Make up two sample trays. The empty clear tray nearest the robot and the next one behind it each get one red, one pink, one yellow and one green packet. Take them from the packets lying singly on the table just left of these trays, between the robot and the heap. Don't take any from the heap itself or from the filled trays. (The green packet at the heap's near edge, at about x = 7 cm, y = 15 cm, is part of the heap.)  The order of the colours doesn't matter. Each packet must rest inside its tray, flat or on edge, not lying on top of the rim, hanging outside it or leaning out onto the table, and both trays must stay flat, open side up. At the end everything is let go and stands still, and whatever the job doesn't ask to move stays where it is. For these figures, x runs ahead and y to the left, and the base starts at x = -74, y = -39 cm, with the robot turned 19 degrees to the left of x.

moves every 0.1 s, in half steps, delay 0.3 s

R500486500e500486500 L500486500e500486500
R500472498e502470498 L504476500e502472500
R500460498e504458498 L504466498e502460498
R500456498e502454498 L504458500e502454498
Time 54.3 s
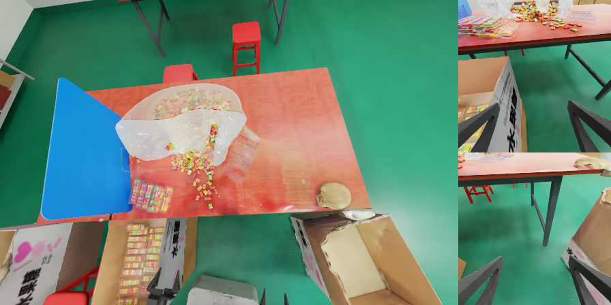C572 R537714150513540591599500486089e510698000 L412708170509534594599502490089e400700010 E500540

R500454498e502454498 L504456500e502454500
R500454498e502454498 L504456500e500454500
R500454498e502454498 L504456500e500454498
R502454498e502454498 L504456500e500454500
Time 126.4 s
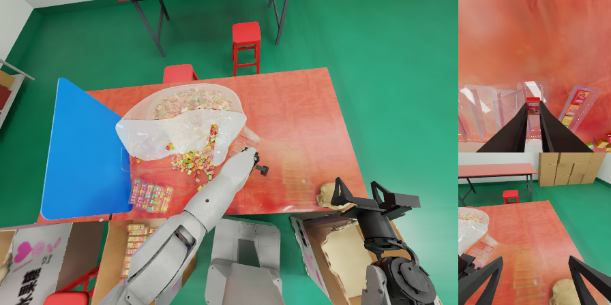C572 R583614265513539591599500486089e556599108 L508703293497600501459499409015e455601212 E515560

L502494502
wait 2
L500504500500496500500
L500514498500494500500
L505516497
L505516493500496500500
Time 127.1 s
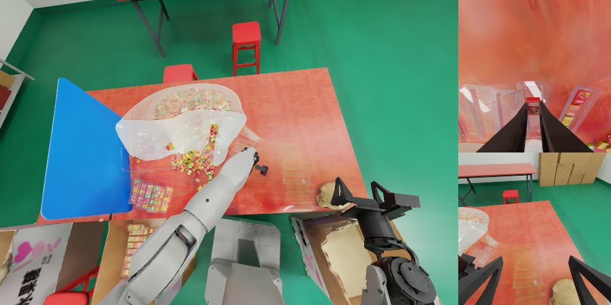C572 R583614265513539591599500486089e556599108 L508703293497600501460499408015e456601212 E515560

L505512497
L502510498500496500500
L502504498500498500506
L502498500500500500506
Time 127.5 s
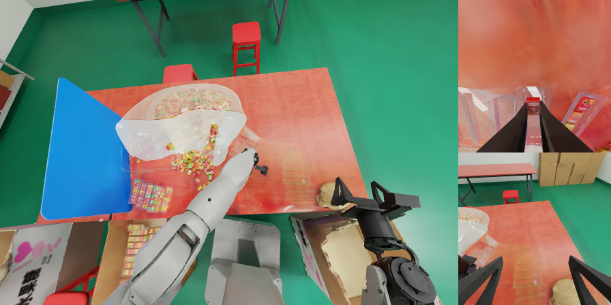C572 R583614265513539591599500486089e556599108 L508706293497600501463500407015e458601212 E515560

L502496500500500500505
hold
hold
hold
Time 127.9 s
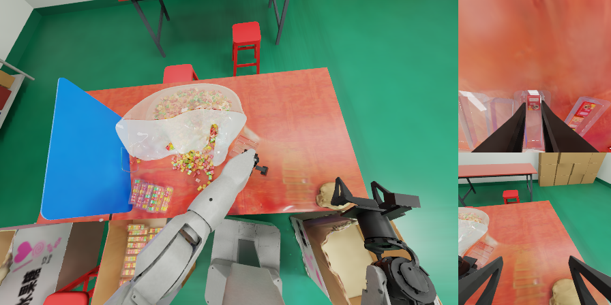C572 R583614265513539591599500486089e556599108 L508708293497600501464500407020e459601212 E515560

L496490497
L493482493
L485474492500500500508
L473474494500500500508
L440484482498502500505
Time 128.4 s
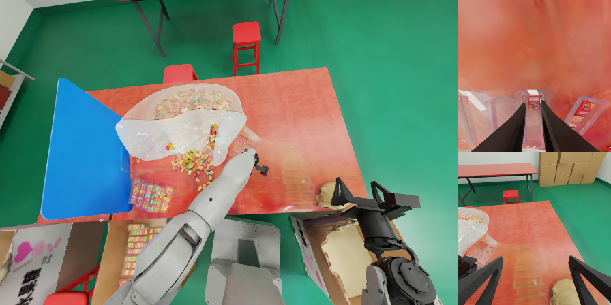C572 R583614265513539591599500486089e556599108 L509706293497600501464500407021e458601212 E515560

L416488476
L383496470498504502500
L365498467
L360502465500504502500
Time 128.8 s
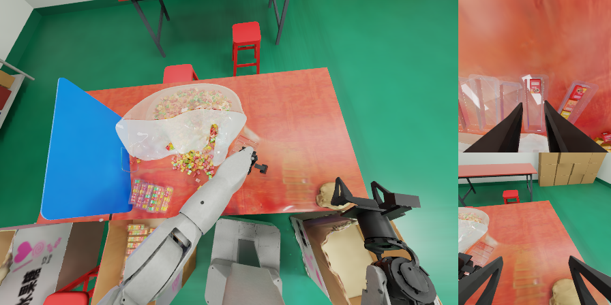C572 R583614265513539591599500486089e556599108 L505700293499600502464502407028e450602209 E515560

L363502467500506502500
L367504466498506502500
L369504466498506500500
L369506468498506500500
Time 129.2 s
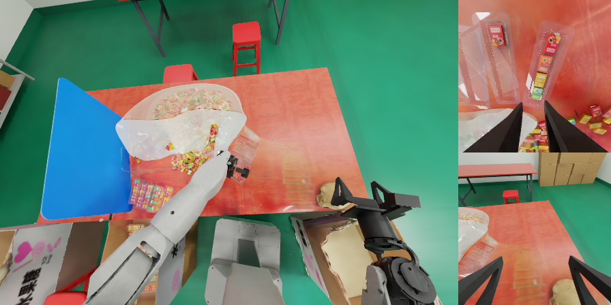C572 R583614265513539591599500486089e556599108 L482699289499600502461501408028e431602202 E515560

L365510465498506502500
L385514468500506502500
L407514471
L435514477498504500500
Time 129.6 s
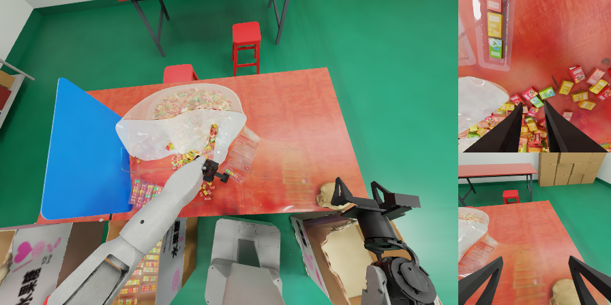C572 R583614265513539591599500486089e556599108 L458699284500600501458501409028e415599195 E515560

L458512482
L473512488
L477510491500502500500
L489512490
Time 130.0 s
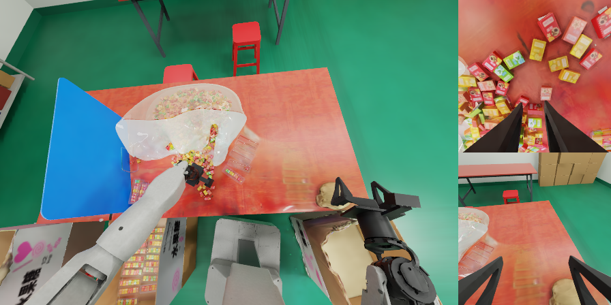C572 R583614265513539591599500486089e556599108 L442702280500600501456501410028e405596191 E515560

L497510494498504502500
L500508498
L501506496
L503504496
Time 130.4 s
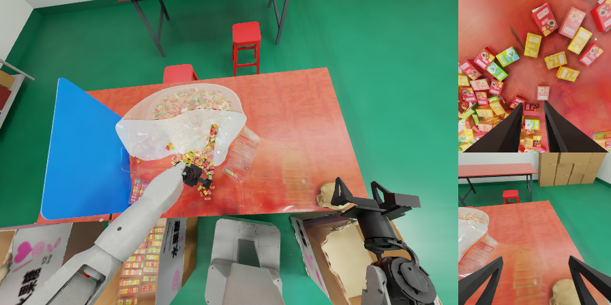C572 R583614265513539591599500486089e556599108 L440704279500600502455502411028e404596190 E515560

hold
hold
hold
hold
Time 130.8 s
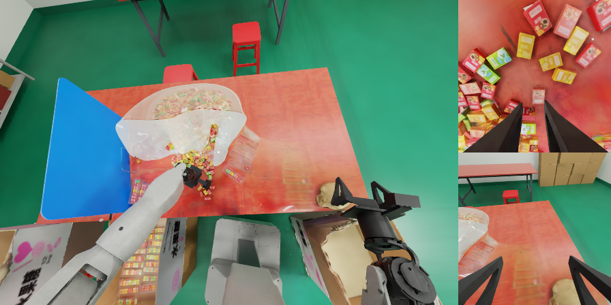C572 R583614265513539591599500486089e556599108 L439705278500600500455500411028e405596190 E515560

L493502493
L487506488
L492512485
L500516484
L501516490
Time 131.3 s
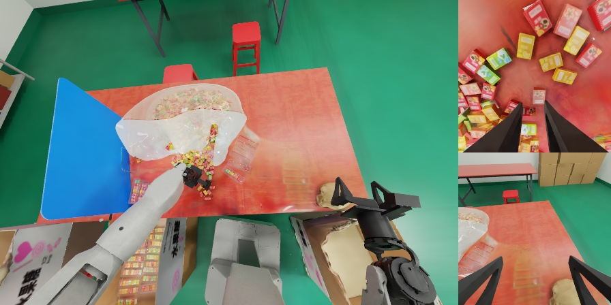C572 R583614265513539591599500486089e556599108 L440705278500600501454501411028e405596191 E515560

L501514494
L504510499
L504508499
L500504498500500500484
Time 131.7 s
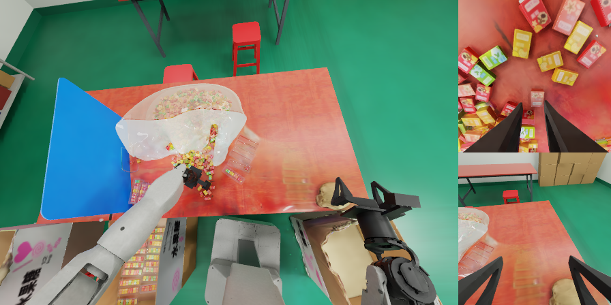C572 R583614265513539591599500486089e556599108 L439708278500600501454501411028e405596190 E515560

L500500498500500500484
L500496500500500500491
hold
hold
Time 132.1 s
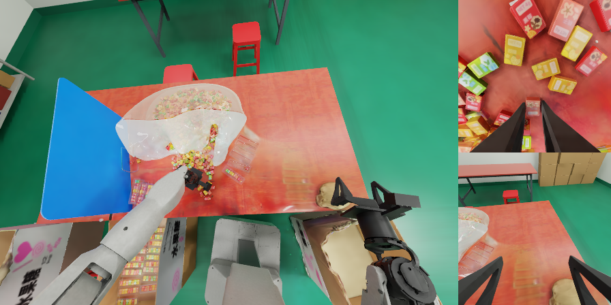C572 R583614265513539591599500486089e556599108 L439710276500600500454500411018e407597190 E515560

hold
L494486499
L490476497
L504468501
L509464507
L549470513500494500500
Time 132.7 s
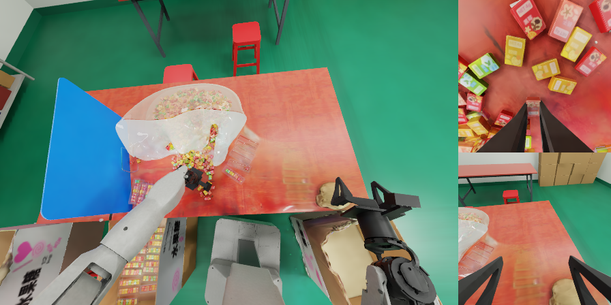C572 R583614265513539591599500486089e556599108 L439709277500600500454500411015e406597190 E515560

L586472524500492498500
L623476533500490498500
L643476544501490496500
L648476551503490496500
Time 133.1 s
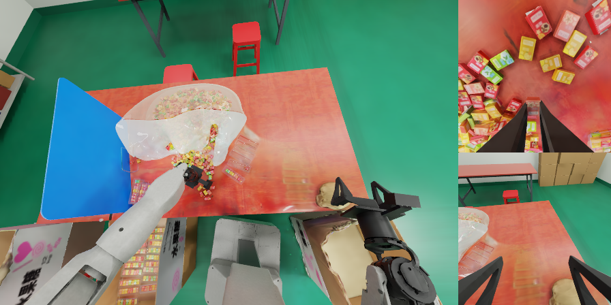C572 R583614265513539591599500486089e556599108 L442704278498600500456499410015e407597191 E515560

L642480550502490498500
L637486545500490498500
L640490542500490498500
L622492539500492498500
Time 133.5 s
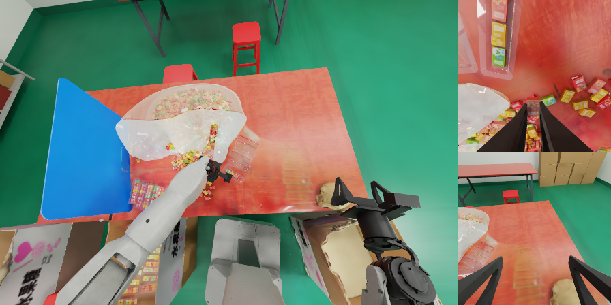C572 R582614265513539591599500486089e556599109 L468700285499600500462500408015e422601197 E515560

L603494532500494498500
L569500524
L544504518
L525508511
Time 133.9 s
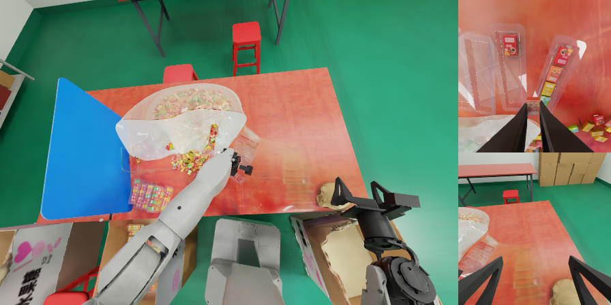C572 R582614265513539591599500486089e556599109 L492700292501600500467500405015e440602206 E515560

L519508507
L512508504
L510506503
L506506501500502500500
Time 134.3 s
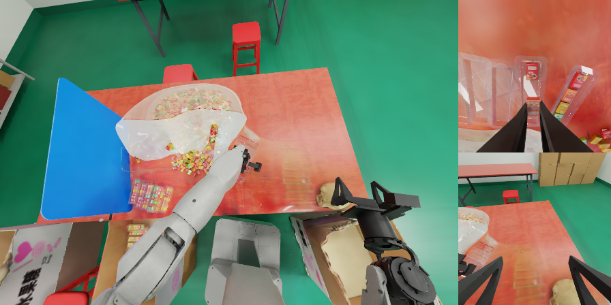C572 R583614265513539591599500486089e556599109 L500701295501600500468500405015e449601210 E515560

L502504502
hold
hold
hold
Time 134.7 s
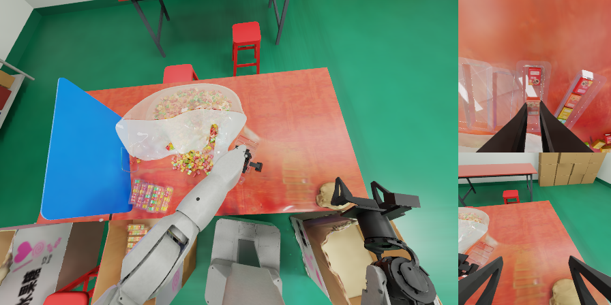C572 R583614265513539591599500486089e556599109 L501703295500600500468500405015e451601211 E515560

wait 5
L500506498
L498512498
L499516496498502502500
L501516496
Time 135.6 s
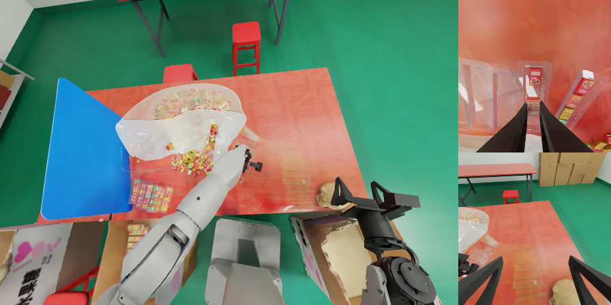C572 R583614265513539591599500486089e556599109 L501703296500600500468500405015e452601212 E515560

L502510500
L504506501500502498500
L502502500500502500507
L498500500500500500506
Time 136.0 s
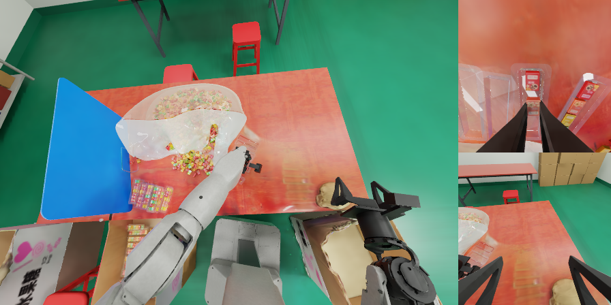C572 R583614265513539591599500486089e556599109 L501707295500600500467499406015e454600212 E515560

L498498500500500500505
hold
hold
hold
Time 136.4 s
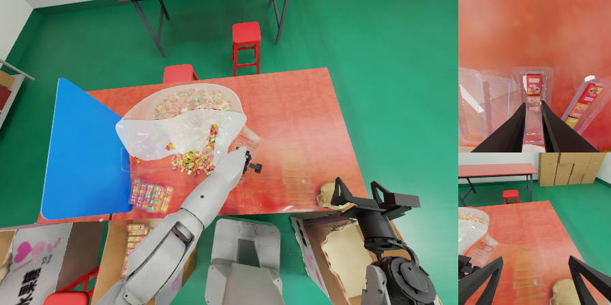C572 R583614265513539591599500486089e556599109 L501708295500600500466500406021e455600213 E515560

L494488497
L491480493
L485470492500500500506
L471470488500500502507
L442480466500506502500
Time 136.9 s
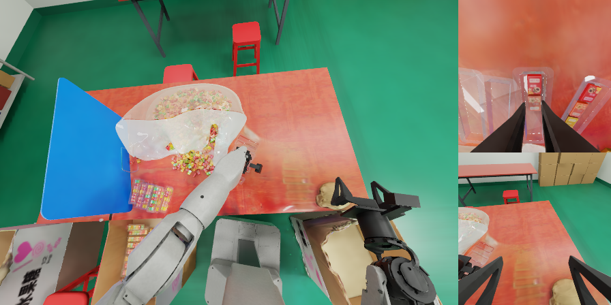C572 R583614265513539591599500486089e556599109 L502706296500600500466500406021e453600212 E515560

L418486452500510502500
L387496438498514502500
L412504453497508504500
L402504450497510504500
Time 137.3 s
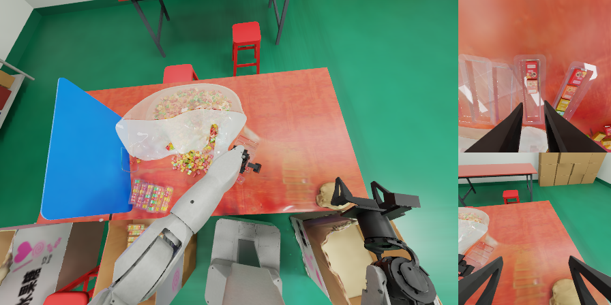C572 R583614265513539591599500486089e556599109 L498699294501600502463502407027e444602209 E515560

L399500442500516500500
L384496433500520498500
L375510438499516504500
L387518442497512506500
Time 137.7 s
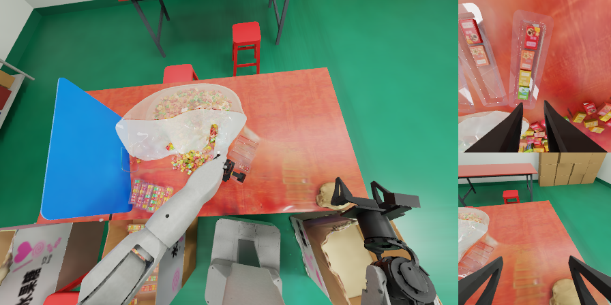C572 R582614265513539591599500486089e556599109 L480700284500600501455501411027e427602200 E515560

L431516460498510502500
L468510471500510498500
L481512479500506498500
L480512485500506500500
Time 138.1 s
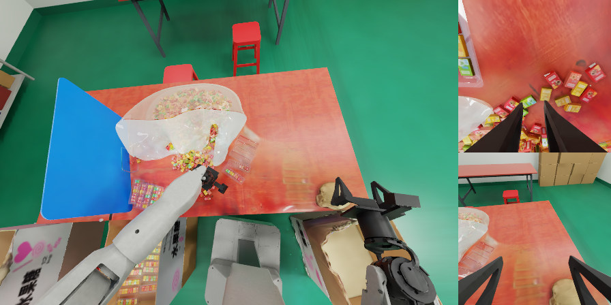C572 R583614265513539591599500486089e556599109 L459702274498600500445500416027e410598191 E515560

L489510494
L498506502
L502506500498502502500
L502504500
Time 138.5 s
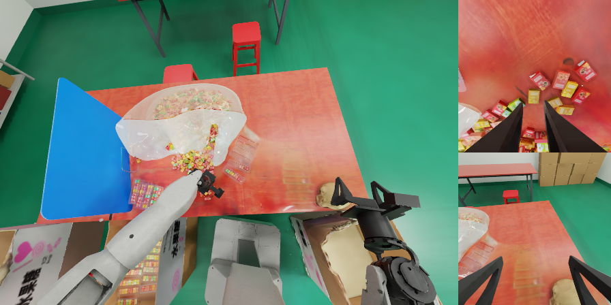C572 R582614265513539591599500486089e556599109 L457704271501600501441501419027e407597189 E515560

L504500503
hold
hold
hold
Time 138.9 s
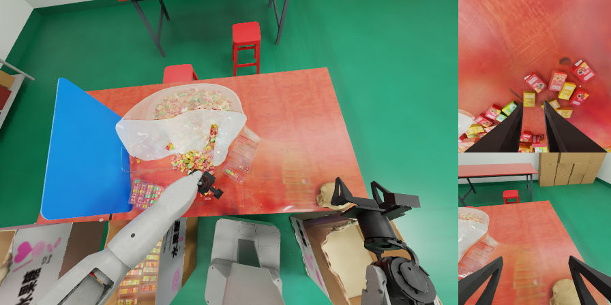C572 R582614265513539591599500486089e556599109 L456705270500600500441500420027e407598189 E515560

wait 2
L501506504500504500500
L501512508
L503514510502504498500
L503512508
L501510504500504500500
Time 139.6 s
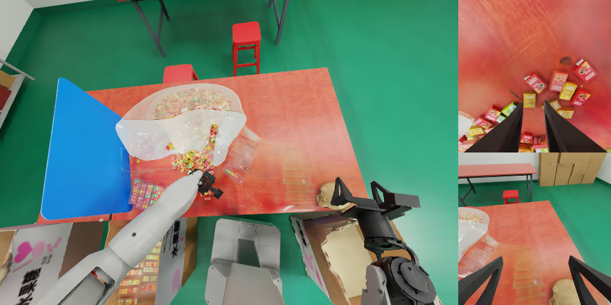C572 R582614265513539591599500486089e556599109 L455707271499600499439499421027e408598190 E515560

L500510500
L502502502500502500485
L502498502500500500485
L500496502500500500492
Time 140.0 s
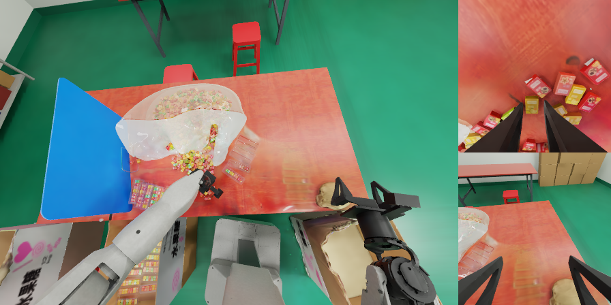C572 R582614265513539591599500486089e556599109 L456710272500600500437500422027e409598191 E515560

hold
hold
hold
L496486499
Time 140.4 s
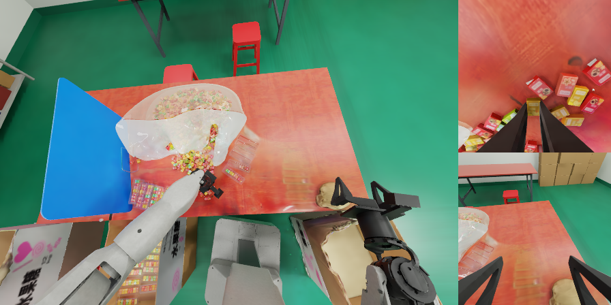C572 R582614265513539591599500486089e556599109 L456710272500600500437500422015e410598192 E515560

L492476497
L501466504
L506460515500496500500
L534464531502492500500
L563470539502488498500
L595472558500486498500
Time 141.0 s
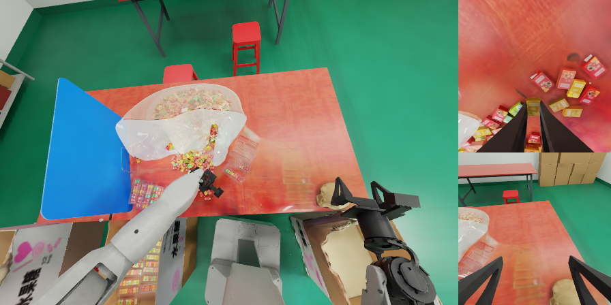C572 R582614265513539591599500486089e556599109 L456706273500600500436500423015e409598192 E515560

L617470573503482496500
L622474583503480496500
L617480577502480498500
L594490564500482500500
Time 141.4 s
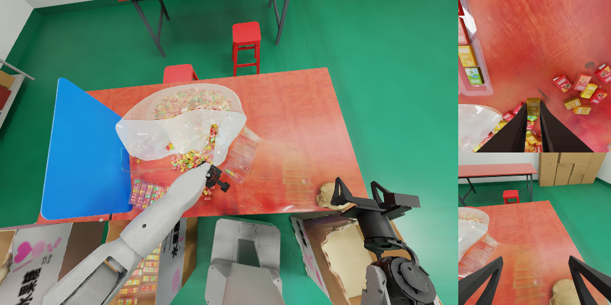C572 R582614265513539591599500486089e556599109 L467702279499600499443498418015e416599197 E515560

L581494554500486498500
L556500536500488498500
L537504527500488500500
L518508517500490500500
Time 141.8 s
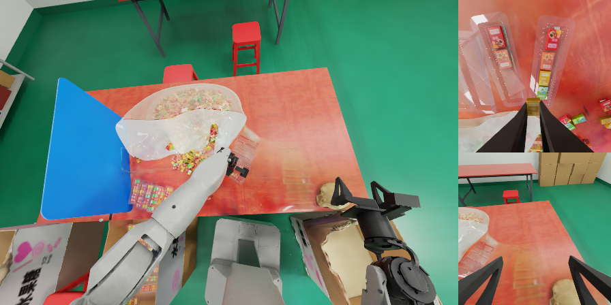C572 R582614265513539591599500486089e556599109 L487699293500600500453500412015e435601207 E515560

L511510510500492500500
L507508505
L502508502
L504504503500496500500
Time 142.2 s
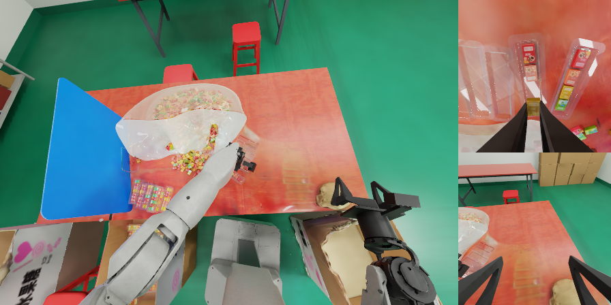C572 R583614265513539591599500486089e556599109 L494701298500600500459500409015e445600212 E515560

L502502502
hold
L500498502
L499496504
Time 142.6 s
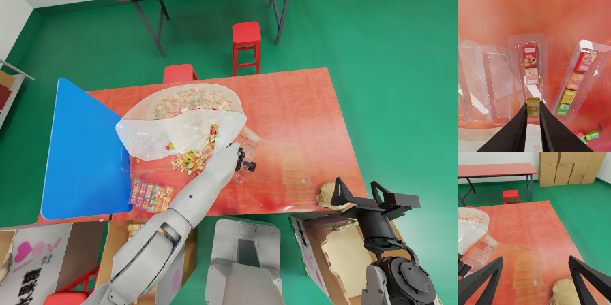C572 R583614265513539591599500486089e556599109 L494703298500600500460500408015e446600213 E515560

L499496504
hold
hold
hold
hold
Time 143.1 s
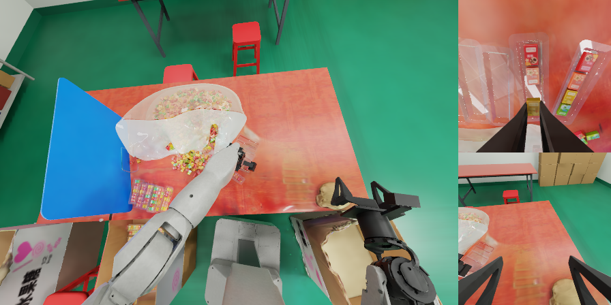C572 R583614265513539591599500486089e556599109 L494703298500600500461500408015e447600213 E515560

L500506498500496500500
L503514496500494500500
L505516495500494500500
L507516495500494500500
L506510497
L502508498
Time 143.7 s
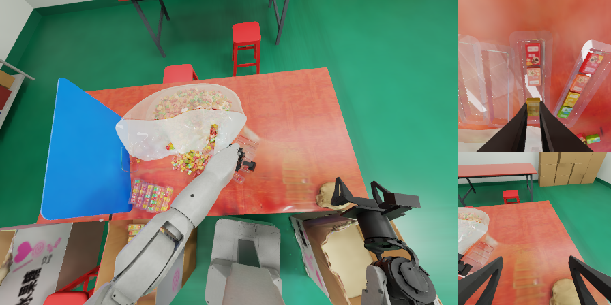C572 R583614265513539591599500486089e556599109 L494705298499600500463500407015e448600213 E515560

L502502500500498500506
L500498500498498500506
L502496500498500500505
hold
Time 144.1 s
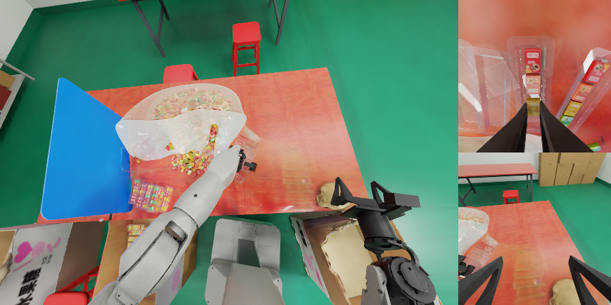C572 R583614265513539591599500486089e556599109 L495708297499600501466500406016e451600213 E515560

hold
hold
L491488493500498500500
L479476489500494498500
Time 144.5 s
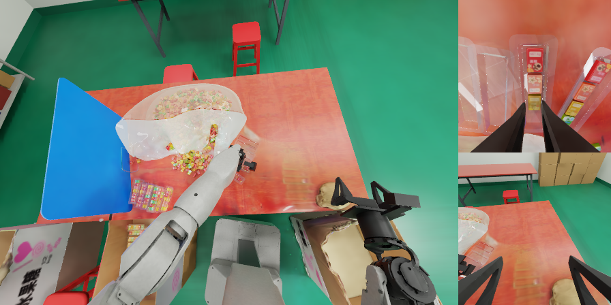C572 R583614265513539591599500486089e556599109 L495708298499600500467500406021e450600213 E515560

L454470486502484498500
L418480477500476502500
L390492463497466504500
L379498455498462502500
L379500457498460502500
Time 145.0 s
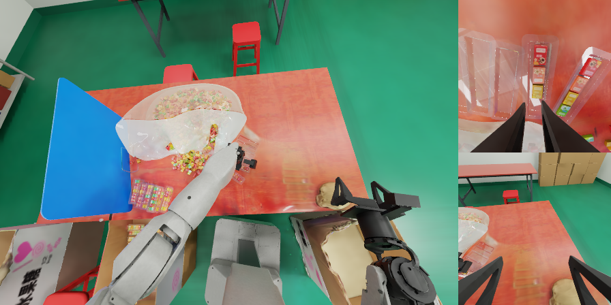C572 R583614265513539591599500486089e556599108 L493701299502600502473502404021e445601210 E515560

L382504460498460502500
L404508467500466502500
L423508469500474502500
L445512476500482500500
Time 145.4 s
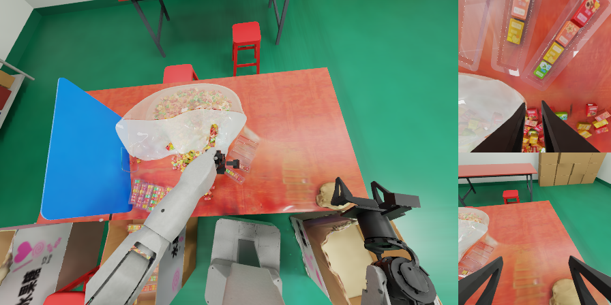C572 R583614265513539591599500486089e556599108 L470700292500600501500501400021e432603200 E515560

L464514481500486500500
L480514485500490500500
L491512491498492500500
L498510498
